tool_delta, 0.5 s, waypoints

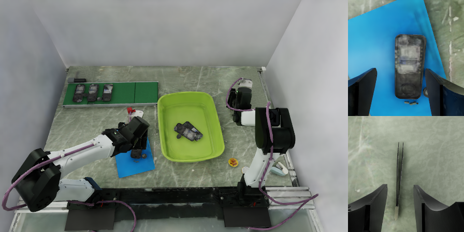R 332 895 659, 15 46 87, 99 0 -17, 35. L -151 872 416, 1 78 63, 100 5 -7, 67. Camera 942, 2 85 53, 100 -2 0

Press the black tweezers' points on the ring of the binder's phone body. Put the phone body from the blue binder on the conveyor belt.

R482497512494502503499 L503515524496502502501
